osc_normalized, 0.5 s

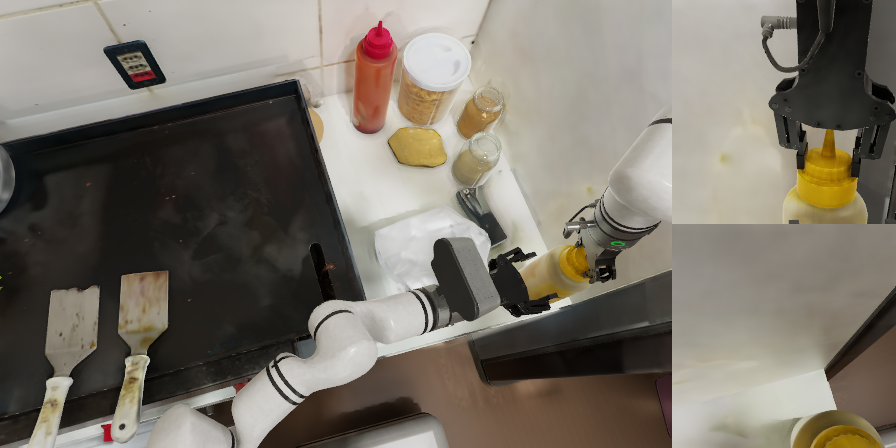R 305 -361 272, -7 -28 -96, -97 23 0, 41. L 301 -288 251, 4 -94 -34, -100 -4 1, 61. Camera 233 45 893, 34 -10 -94, -27 -96 0

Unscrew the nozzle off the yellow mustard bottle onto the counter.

[-0.010, -0.001, -0.007, -0.005, 0.004, 0.000, 0.03, -0.001, -0.057, -0.013, 0.000, 0.000, 0.000, -0.99]
